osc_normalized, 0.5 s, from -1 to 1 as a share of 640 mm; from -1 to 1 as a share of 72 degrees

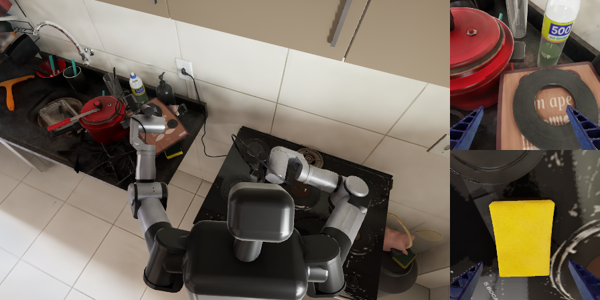R 314 -133 49, 0 0 -100, 80 -60 0, 99. L 643 498 184, 69 46 -56, 57 -82 3, 99. Camera -165 38 1162, 54 4 -84, 5 -100 -1

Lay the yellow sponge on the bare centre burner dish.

[-0.001, 0.002, -0.065, -0.001, 0.001, 0.000, -0.94, 0.000, 0.000, 0.000, 0.000, 0.000, 0.000, -0.94]
